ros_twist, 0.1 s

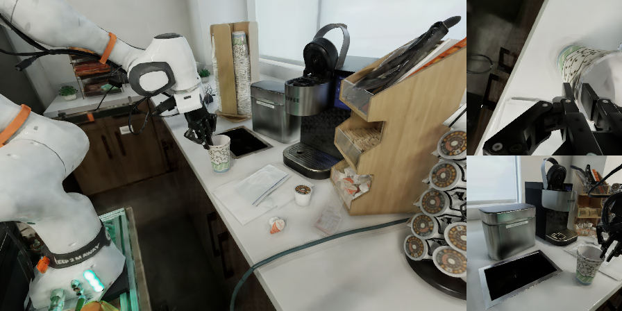R 398 160 128, 19 8 -98, 89 41 20, 17. Camera 189 -540 487, 34 80 -49, 90 -44 -9

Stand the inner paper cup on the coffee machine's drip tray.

twist: {linear: {x: 0.000, y: 0.000, z: 0.000}, angular: {x: 0.00, y: 0.00, z: 0.00}}
gripper: {position: 0.017}
